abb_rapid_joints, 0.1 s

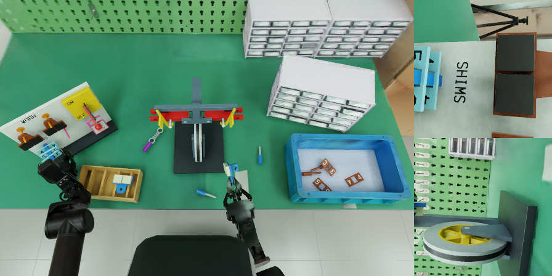R joints 39 -9 19 -134 -173 -17 6, 370 -93 173, 96 23 -18, -24 97 -6, 5. L joints 8 23 5 -83 33 -3 37, 472 557 85, 69 70 -21, 71 -70 0, 79. Camera 138 -19 990, 43 1 -90, 2 -100 0
T_ROB_R: MoveAbsJ [38.5,-8.5,19.2,-134.4,-172.8,-16.6,5.9], vmax, fine, tool0;
T_ROB_R: g_MoveTo 5.1;
T_ROB_L: MoveAbsJ [8.1,23.5,5.4,-83.2,32.6,-2.5,37.3], vmax, fine, tool0;
T_ROB_L: g_MoveTo 79.0;

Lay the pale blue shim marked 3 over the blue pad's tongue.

T_ROB_R: g_MoveTo 0.0;
T_ROB_L: MoveAbsJ [7.7,23.6,5.3,-82.7,32.5,-2.5,37.0], vmax, fine, tool0;
T_ROB_L: g_MoveTo 78.8;
